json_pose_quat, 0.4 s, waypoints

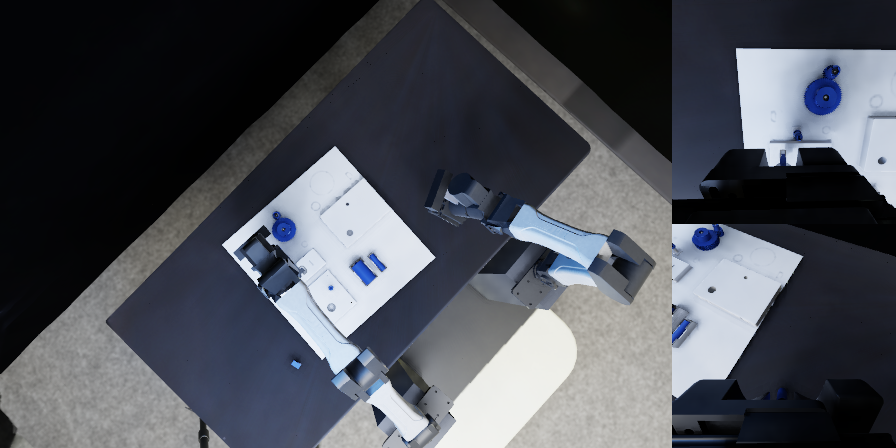R 302 -202 34, 52 19 -83, 34 -94 0, 36. L 473 185 59, 16 -2 -99, -11 -99 0, 8. Camera 402 99 1428, 5 -6 -100, -75 -66 0
{"right": {"position": [0.302, -0.202, 0.034], "rotation": [0.050, -0.942, -0.166, -0.287], "gripper": 0.036}, "left": {"position": [0.473, 0.185, 0.059], "rotation": [0.003, 0.995, -0.056, 0.083], "gripper": 0.008}}

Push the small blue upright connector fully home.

{"left": {"position": [0.465, 0.186, 0.049], "rotation": [0.003, 0.996, -0.060, 0.065], "gripper": 0.007}}
